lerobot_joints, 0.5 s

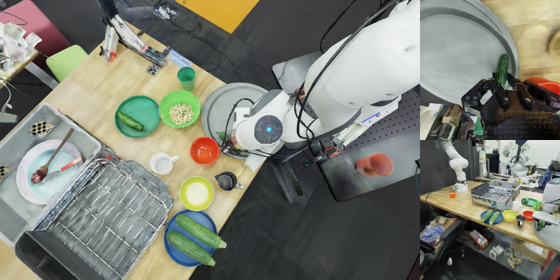R joints 26 36 -26 -142 -25 180 91, 466 -34 26, 10 -22 -97, 89 45 -1, 37. Camera 615 165 854, -9 -27 -96, -94 33 0
{"j1.pos": 25.6, "j2.pos": 35.8, "j3.pos": -26.1, "j4.pos": -142.1, "j5.pos": -24.7, "j6.pos": 180.3, "j7.pos": 90.9, "grip.pos": 42}

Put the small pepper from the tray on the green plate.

{"j1.pos": 25.6, "j2.pos": 35.8, "j3.pos": -26.1, "j4.pos": -142.1, "j5.pos": -24.7, "j6.pos": 180.3, "j7.pos": 91.0, "grip.pos": 40}
